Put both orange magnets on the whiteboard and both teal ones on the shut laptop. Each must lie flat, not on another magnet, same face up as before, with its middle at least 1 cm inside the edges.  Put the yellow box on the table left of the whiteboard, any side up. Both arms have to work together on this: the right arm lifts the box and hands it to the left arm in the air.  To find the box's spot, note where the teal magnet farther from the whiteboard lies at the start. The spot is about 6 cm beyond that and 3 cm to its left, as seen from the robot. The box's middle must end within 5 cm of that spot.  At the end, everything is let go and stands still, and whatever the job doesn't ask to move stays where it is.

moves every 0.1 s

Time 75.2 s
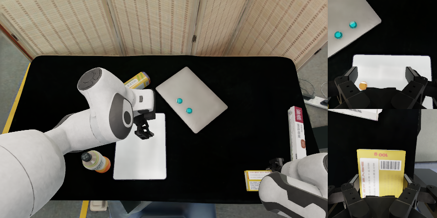C566 R598703265500600500500500400072e568549205 L486675312536593501503500400085e437550219

R453482528501500505490
R452485529501501506490
R453486529500501506490
R454487529500501507490
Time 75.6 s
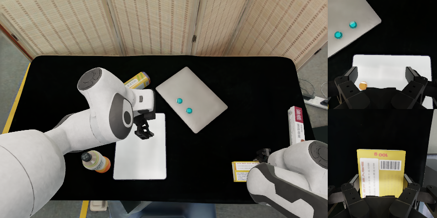C566 R585700273496600501501501400072e566549203 L486675312536593501503500400085e437550219

R455487528499501507490
R454488528499500508490
R454489527499500508490
R453490526499500508490
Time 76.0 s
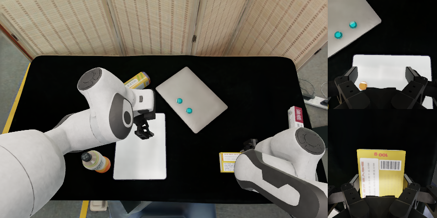C566 R572697281489599501500501400072e566549204 L486675312536593501503500400085e437550219

R453491525499499509490
R454492524499499509490
R455494524499498508490
R456495523498497508490
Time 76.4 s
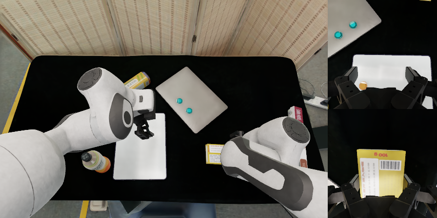C566 R558695288481598502499502400072e565549207 L486675312536593501503500400085e437550219

R456495523498497508490
R455496523498497508490
R455496523498497508490
R454496523499497508490
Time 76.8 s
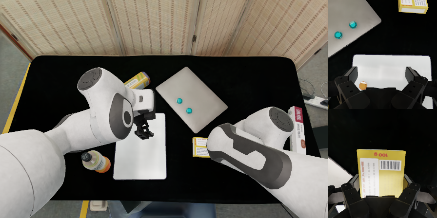C566 R545693294474596501500501400072e561550213 L486675312536593501503500400085e437550219

R454496523499497507490
R454496523499497507490
R453497523499497506490
R453497524499497506490
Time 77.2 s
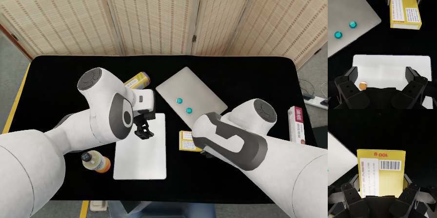C566 R532692300468595501500501400072e556550218 L486675312536593501503500400085e437550219

R453497524499498505490
R454497525498498504490
R456497524498498503490
R461498522
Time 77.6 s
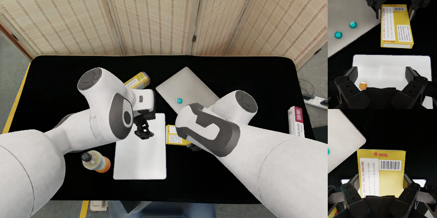C566 R519691305465594500503501400072e550552223 L486675312536593501503500400085e437550219

R466498519
R472498516
R476497513
R480497511
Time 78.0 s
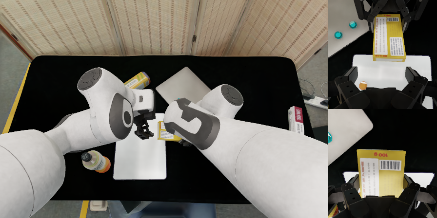C566 R512692309465594500504501400072e545553226 L486675312536593501503500400085e437550219

R483496510
R485496508
R486496507
R486496506
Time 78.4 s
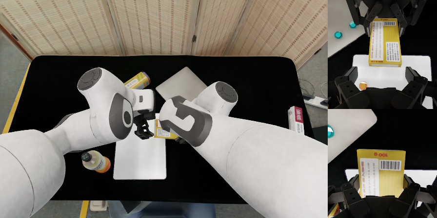C566 R509692311465594500504501400072e544554228 L486675312536593501503500400085e437550219

R485496506
R486495505
R489495504
R491495503
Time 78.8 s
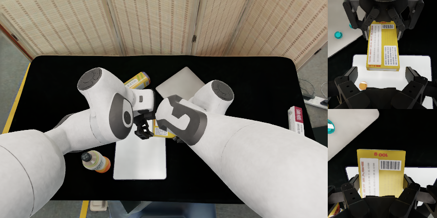C566 R507692312465594500504501400072e542554229 L486675312536593501503500400085e437550219

R493495502
R494495501
R494495501
R494495501
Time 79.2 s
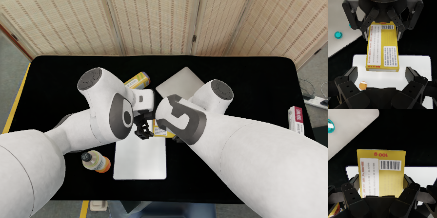C566 R506692313465594499503500400072e542554229 L486675312536593501503500400085e437550219

R495496501
R497497501
hold
hold
